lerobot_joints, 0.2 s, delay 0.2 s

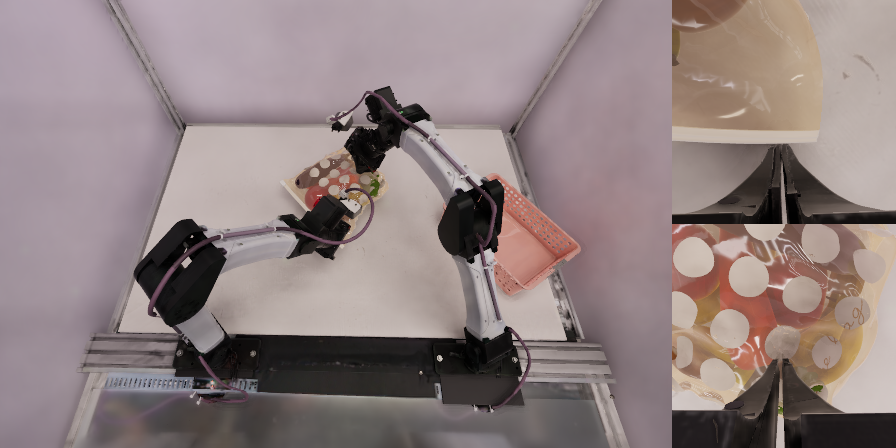R joints 26 132 130 -58 -22 -33, 462 -29 133, 25 53 -81, 91 -42 1, 0. L joints -46 98 55 -11 -3 -7, 277 34 33, 46 -37 -81, -61 -79 2, 0. Camera -121 16 838, 50 2 -87, 2 -100 -1
{"right_j1.pos": 26.1, "right_j2.pos": 132.4, "right_j3.pos": 130.2, "right_j4.pos": -58.4, "right_j5.pos": -21.5, "right_j6.pos": -33.2, "right_grip.pos": 0, "left_j1.pos": -46.1, "left_j2.pos": 97.6, "left_j3.pos": 54.5, "left_j4.pos": -11.0, "left_j5.pos": -3.4, "left_j6.pos": -7.0, "left_grip.pos": 0}

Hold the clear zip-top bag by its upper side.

{"right_j1.pos": 25.0, "right_j2.pos": 132.6, "right_j3.pos": 128.2, "right_j4.pos": -60.6, "right_j5.pos": -22.1, "right_j6.pos": -33.4, "right_grip.pos": 0, "left_j1.pos": -54.6, "left_j2.pos": 108.4, "left_j3.pos": 70.6, "left_j4.pos": -16.0, "left_j5.pos": -15.3, "left_j6.pos": -20.7, "left_grip.pos": 0}
